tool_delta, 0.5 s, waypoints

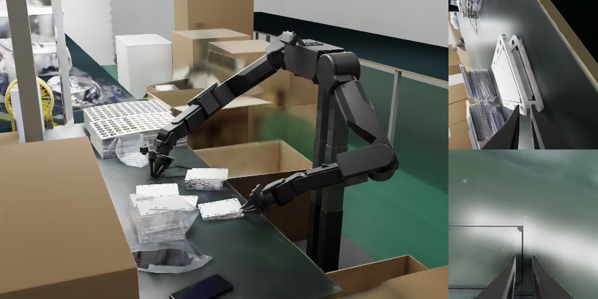R -282 821 1949, -32 90 -29, -66 0 75, 19. L 69 807 1612, -76 56 33, 51 83 -22, 12. Camera 836, 0 34 94, 100 0 0

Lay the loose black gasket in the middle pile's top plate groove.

R498499503500500499501 L499499495500500500501
